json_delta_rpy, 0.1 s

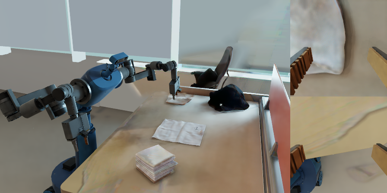R 425 -499 150, 21 0 -98, -2 -100 0, 68. L 494 568 83, -1 24 -97, 6 -97 -24, 58. Base. Camera 1264 -1398 844, -44 83 -34, 88 47 0

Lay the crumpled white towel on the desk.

{"left": {"position": {"x": 1.2, "y": 3.0, "z": -12.6}, "rotation": {"roll": -0.1, "pitch": -0.1, "yaw": 0.5}, "grip": 0.70}}
